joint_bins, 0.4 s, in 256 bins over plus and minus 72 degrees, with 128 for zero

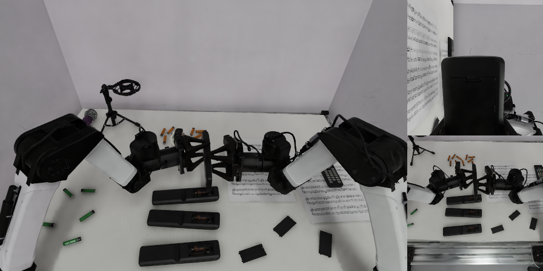R joints 34 124 56 66 -56 89, 328 -15 138, 1 100 -2, 1 2 100, 48. L joints -37 127 60 68 33 -91, 381 0 136, 35 -94 -1, 2 0 100, 48. Camera -176 7 670, 76 0 -65, 1 -100 2

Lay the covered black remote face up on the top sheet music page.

128 128 128 128 128 128 99 128 128 128 127 128 130 211
